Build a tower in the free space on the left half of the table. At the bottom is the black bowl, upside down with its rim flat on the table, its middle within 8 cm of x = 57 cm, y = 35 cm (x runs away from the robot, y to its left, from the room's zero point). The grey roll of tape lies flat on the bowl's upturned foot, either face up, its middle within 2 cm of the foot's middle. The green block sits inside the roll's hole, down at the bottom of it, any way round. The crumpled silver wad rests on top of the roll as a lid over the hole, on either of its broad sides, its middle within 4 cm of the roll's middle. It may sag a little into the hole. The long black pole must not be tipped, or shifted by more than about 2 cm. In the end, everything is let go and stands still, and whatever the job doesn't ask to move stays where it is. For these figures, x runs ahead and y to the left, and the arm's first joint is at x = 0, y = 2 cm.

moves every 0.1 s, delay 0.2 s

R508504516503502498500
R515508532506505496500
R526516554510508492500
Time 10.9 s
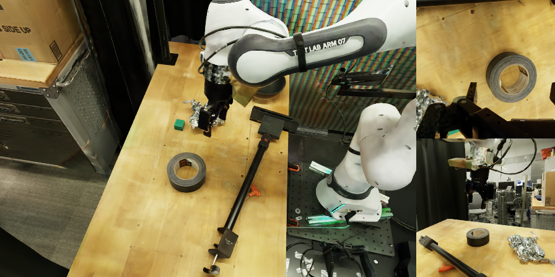C555 R502663372495598480450480416082e620575354

R534521569512510490500
R538524577514512489482
R539524579514512489482
R539523579515513489469
R537522578515513489479
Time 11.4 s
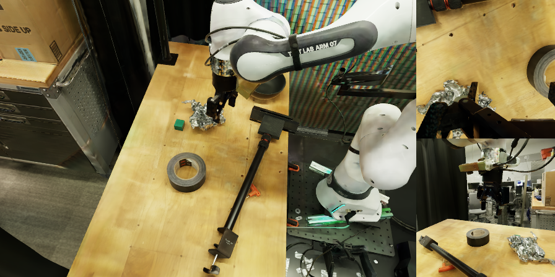C555 R511669392503600493441496419074e619575355

R536523578515513489474
R536524578515512489483
R534526575515512489484
R532527573514511490491
R526526562513510491500
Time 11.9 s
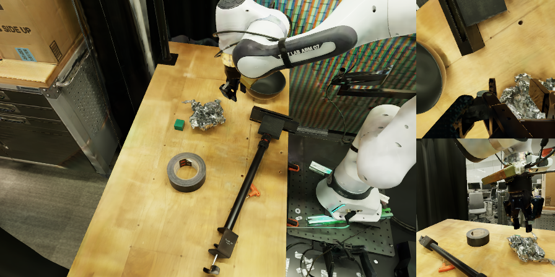C555 R526679424518598511430521431034e613575358

R521524554511508493500
R513519540508506495500
R507514530506505496500
R503507520505503498500
R500502514504502499500
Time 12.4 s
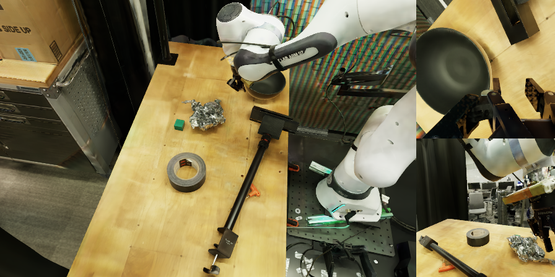C555 R534688440527594520427534440032e606576363

R499499510503501500500
R499497509
R500497508
R500497508
R500498507
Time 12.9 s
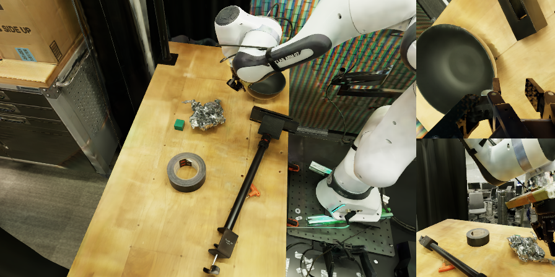C555 R534689443529593521427536442032e604576365

R500499505
R500500503
hold
hold
hold
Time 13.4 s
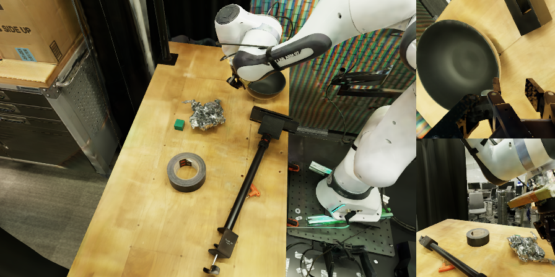C555 R534689444529593523426537443032e603576365

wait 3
R506512508
R511525517499500501500
R516537519
R518545518
R517547512
R515545508
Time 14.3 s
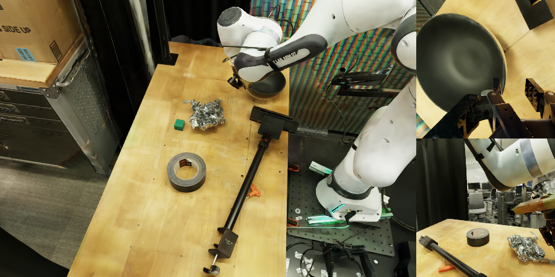C555 R536695449528593523425536445032e601577368

R512536504
R510529503
R507517500
R505508499
R503502497
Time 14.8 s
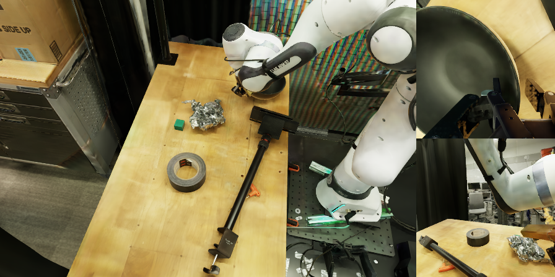C555 R541709454529593522426536444032e595579373

R503500497
R503499497
R503499497
R503499497
R503499497
R503498497
R502498498
R501498499
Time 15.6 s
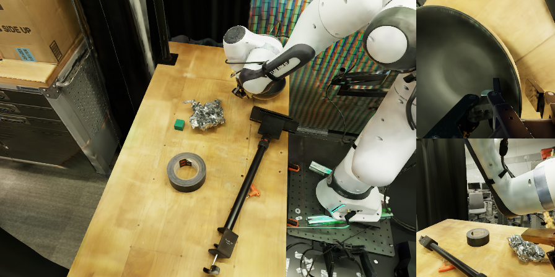C555 R541711453528593522426536443032e594580374

hold
hold
hold
hold
hold
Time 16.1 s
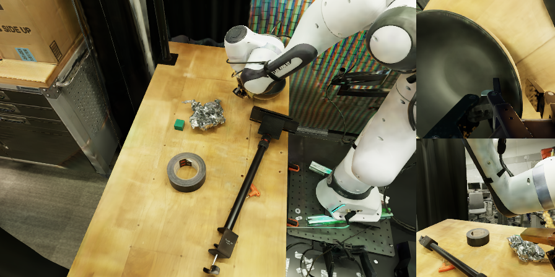C555 R542710453528593522426536443032e595579373

R500500500500500500468
R500500500500500500468
R500500500500500500471
R500500500500500500481
R500500500500500500490
R499500501500500500494
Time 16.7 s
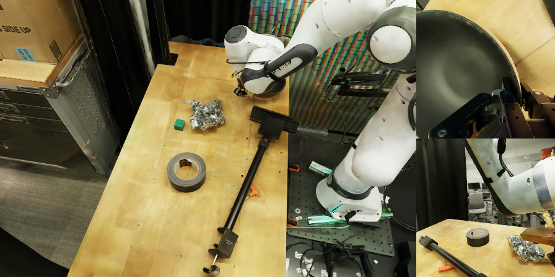C555 R542710453528593522426536443008e595579373

R499500501500500500494
R499500501500500500494
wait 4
R497482497498499501494
R495465493496499502494
R487447475491496504494
R479435457485495505494
R470434437481493507494
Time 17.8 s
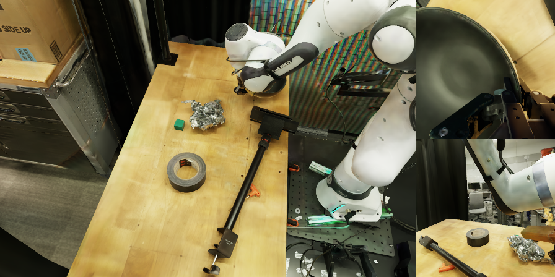C555 R541707453527594521426534442007e597579372

R464438425479491508494
R462448419478490509494
R461455417477490509494
R461462416476489509494
R460466416475489509494
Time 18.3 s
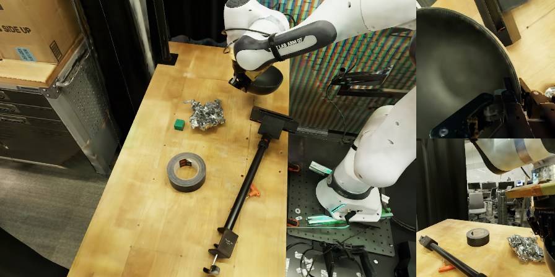C555 R531686433517599503429514431007e608576363

R458470415474489510494
R457473415474489510494
R457475414474489510494
R456476414475489510494
R456477413474488510494
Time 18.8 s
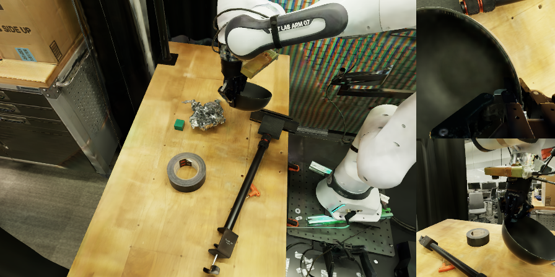C555 R517675404506597476438485423007e611575359

R455478413474488509494
R455480414474488509494
R454482415474488509494
R453484415474488509494
R453485415473488510494
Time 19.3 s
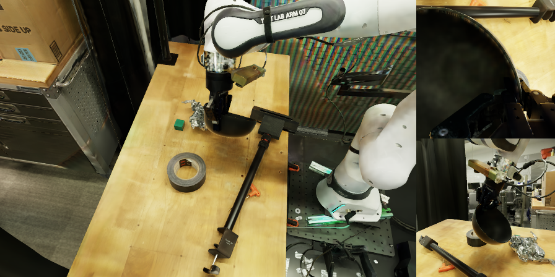C555 R503668373499586449452455425007e608575359

R452486414473488510494
R452487414473488510494
R452489414473488510494
R452490414473488510494
R452493415473488510494
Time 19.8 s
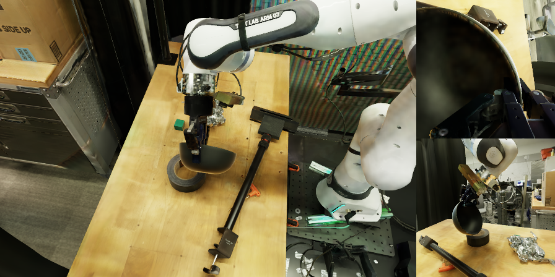C555 R488664343498567426468429437007e598577360

R452494415473488510494
R451497415473487510494
R451499415472487510494
R451504418473488510494
R452508422473489509494
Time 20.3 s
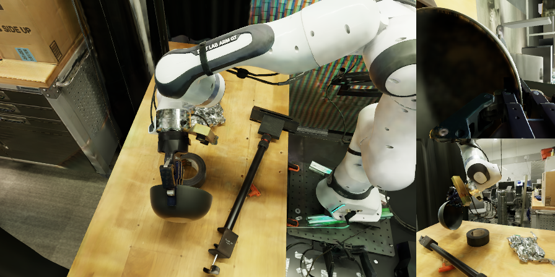C555 R474664312502543410486411457007e580583360

R458512434476490508494
R463514444479491507494
R472513461483494505494
R479510474486496504494
R486502484490497502494
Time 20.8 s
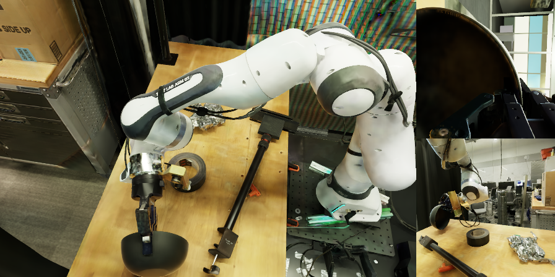C555 R462670287510521403498402479007e560596359

R490494490492498501494
R493489492493499501494
R496487492494499500494
R497488492494499500494
R498489492494499500494
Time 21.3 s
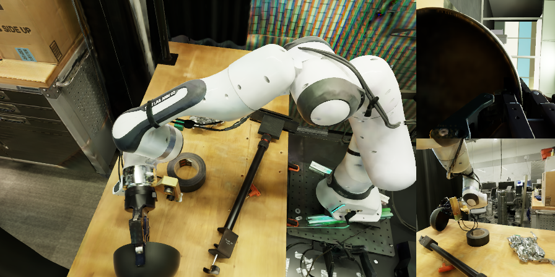C555 R459675284512516402501401484007e553603359

R498492493495499500494
R498497495497500500494
R499499497
hold
hold
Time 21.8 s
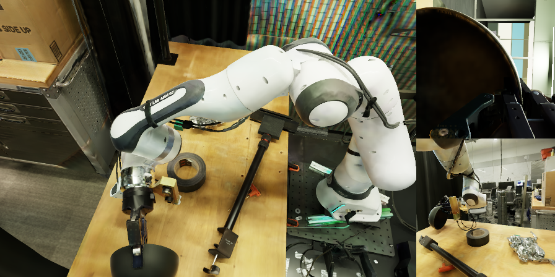C555 R458672282513511401501401489007e552604359

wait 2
R501508503
R501516505
R500519516500500500514
R499520526501500499506
R498519535502500500511
R498518541503499500500
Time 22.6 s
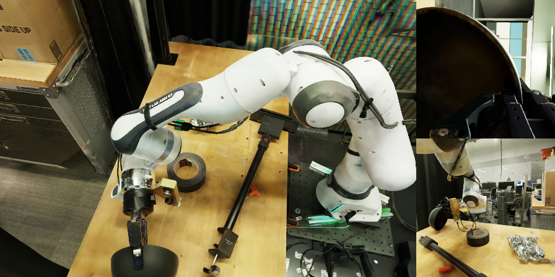C555 R458675283512510401501400490011e551605360

R499519539509498501518
R500520536514498501514
R501524529521498501527
R501523523526498501518
R502527519531499501532
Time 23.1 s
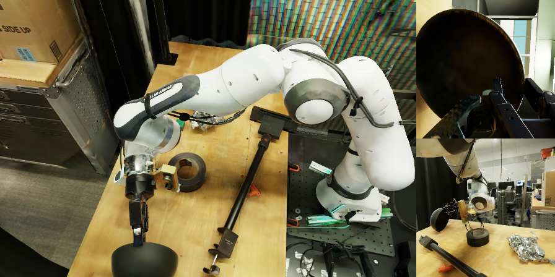C555 R456679296511514402503401486031e550606363

R502529517533500501525
R503530517533500501532
R504531519532500501522
R504533527527501501515
R504536535521501500506
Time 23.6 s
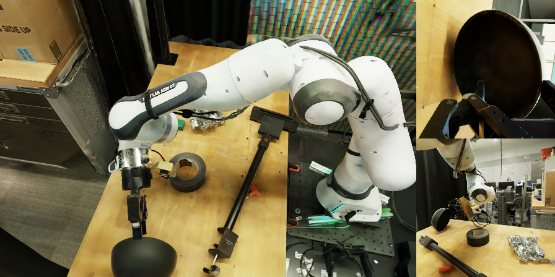C555 R454686302512545412508411456075e553603360

R504539540513502499500
R504540542506502498500
R502539539501501499500
R501536536499500499500
R501527533
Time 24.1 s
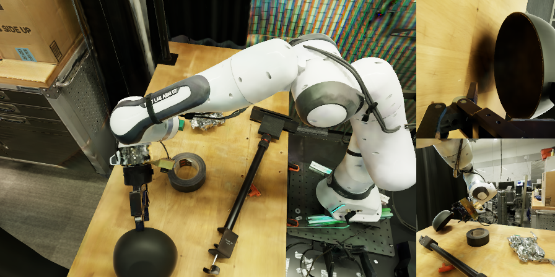C555 R454695311511556418507417445081e553602359

R499518530502499500500
R497509529508499501500
R497504529513499502500
R498500531519498502500
R499499533524499502500
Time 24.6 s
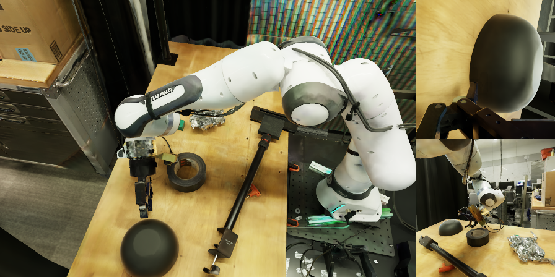C555 R453703321510555417506417445081e550606363

R500498525521500501500
R501498516515501500500
R503500510510501500500
R504504510507501499500
R505506511507501499500
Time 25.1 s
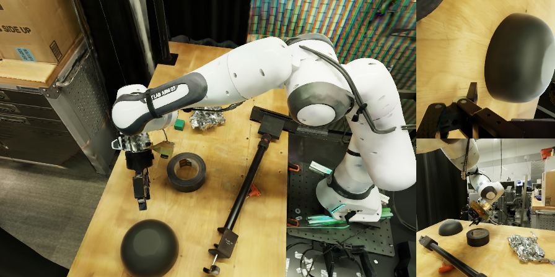C555 R451701328510568427511427433081e552604362

R505506511506501499500
R504504508505501499500
R504501503503501499500
R503499501
R502498499
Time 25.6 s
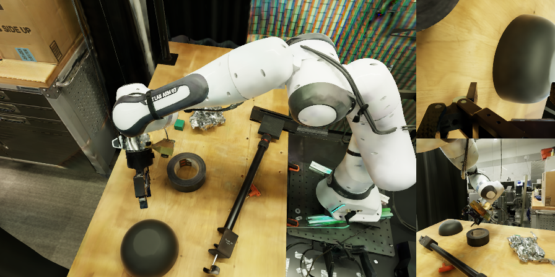C555 R451703330510571430510430429081e552604361

R501498500
hold
hold
hold
hold
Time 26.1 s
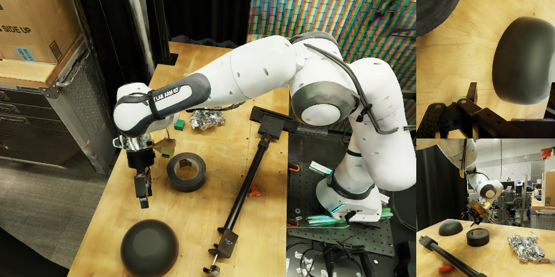C555 R452702330509572431509431428081e554602361

hold
R503489514504501501500
R506477528508502501500
R512473553514503501500
R518473571519504501500
R523482582521505501491
R526491586522506500491
R527501585522506500483
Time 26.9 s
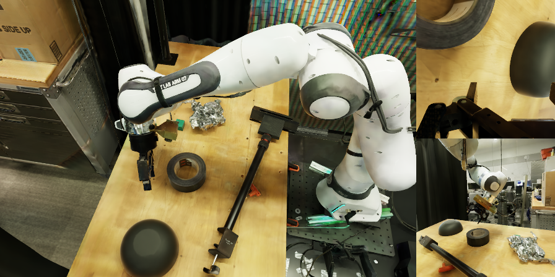C555 R454697347507582443508443419081e558597362

R526508584522506500491
R525512584522505500483
R525514583522505500491
R523514582522505500491
R522514579521505501500
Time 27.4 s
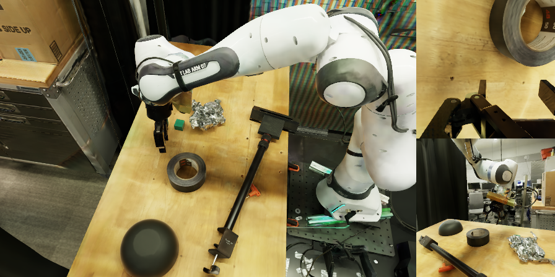C555 R462697382503595470502470405057e566591364

R519513568518504501500
R517513558516503500500
R512512541511502500500
R508511528508502500500
R503508515505501500500
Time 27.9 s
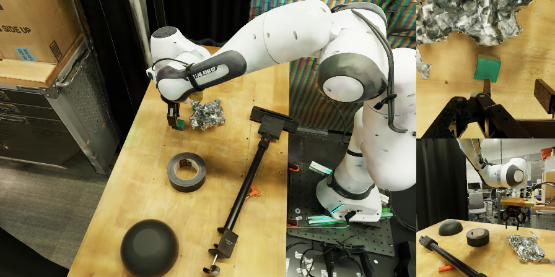C555 R469702411500600495497495400052e568590365

R500505507
R498503503
R498502502
R498502501
R498502501
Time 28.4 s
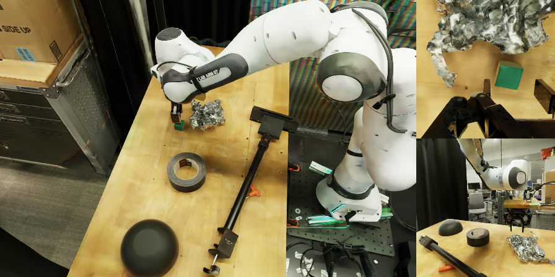C555 R470704416500600500496500400052e568590366

R498502501
R498502500
R498502500
R498502500
R498502500
R498501500
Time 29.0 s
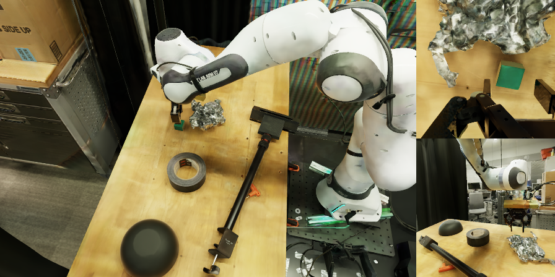C555 R470704416500600501496501400052e568590366

hold
hold
hold
hold
hold
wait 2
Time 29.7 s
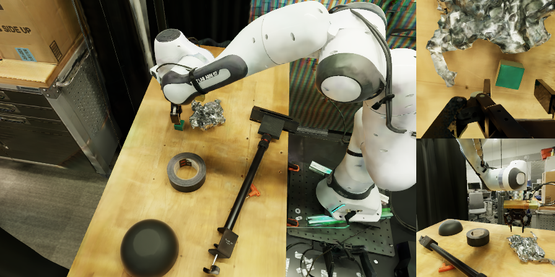C555 R470705416500600501496501400052e567590366

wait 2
R500506500499507500500
R500511501499514500500
R499518501499518500500
R498522501500519501500
R497522500499513501500
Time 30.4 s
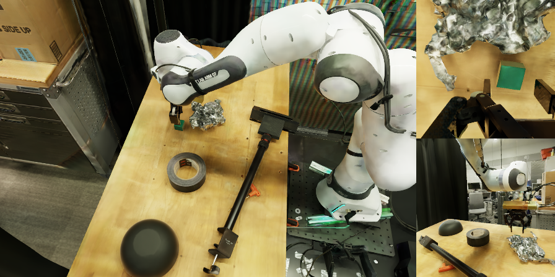C555 R470706416501600501488501401052e567591366

R498520498499508502500
R500513496498504502500
R503506495498503502500
R503501494498502502460
R503499494498502502460
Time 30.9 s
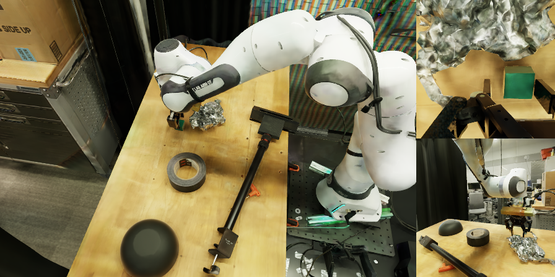C555 R470713417502600502476502403052e563593366

R503499494498501502460
R503499494498501502460
R503499494498501502466
R503499494498501502466
R503499494498501502466
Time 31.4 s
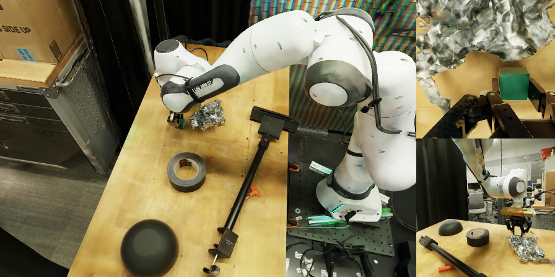C555 R470713417502600502475502403034e563594366

R504499495
R504499496
R503499498
hold
R500483496
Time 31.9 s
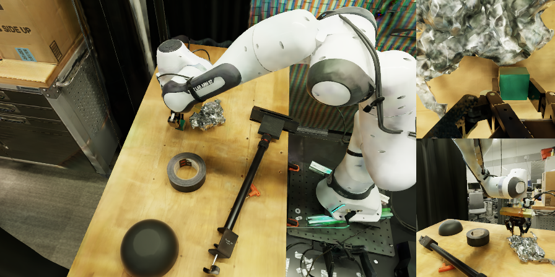C555 R470713416500600500473500404034e564593366

R498466491
R494453470
R493446450
R492451433
R493459424502501497490
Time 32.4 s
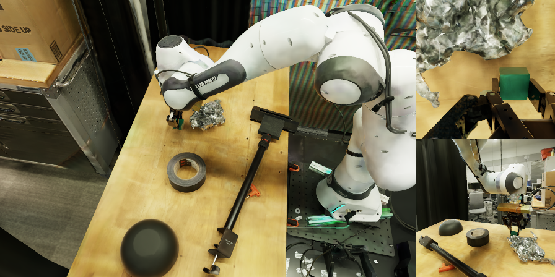C555 R469706411498600499475498403034e568590364

R494469421503501497490
R494476421503501497490
R493482422503502497490
R492484424503502497490
R491487425503502497490
